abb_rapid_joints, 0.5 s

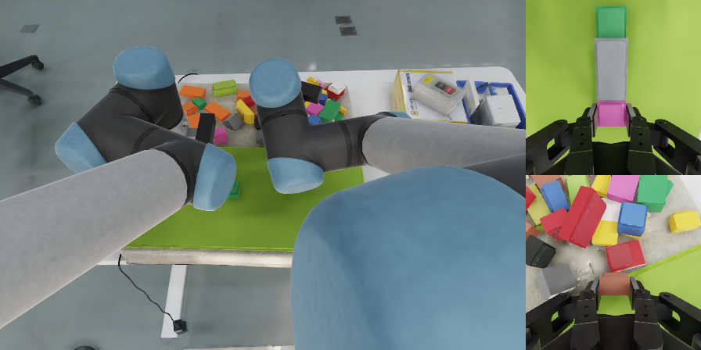R joints -169 -70 112 -152 -102 33, 583 -55 32, 36 -15 -92, -41 -91 -1, 30. L joints -206 -85 119 -124 -88 67, 475 176 46, 1 3 -100, -100 4 -1, 30. Camera 86 -6 625, 57 2 -82, 0 -100 -3
T_ROB_R: MoveAbsJ [-169.2,-70.1,112.4,-151.5,-102.4,33.2], vmax, fine, tool0;
T_ROB_R: g_MoveTo 29.8;
T_ROB_L: MoveAbsJ [-205.8,-85.2,119.1,-123.6,-88.4,66.6], vmax, fine, tool0;
T_ROB_L: g_MoveTo 29.8;

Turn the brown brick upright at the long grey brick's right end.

T_ROB_R: MoveAbsJ [-169.1,-71.2,112.3,-150.5,-102.4,33.2], vmax, fine, tool0;
T_ROB_R: g_MoveTo 0.0;
T_ROB_L: MoveAbsJ [-205.7,-85.0,119.0,-123.3,-88.5,67.2], vmax, fine, tool0;
T_ROB_L: g_MoveTo 43.6;
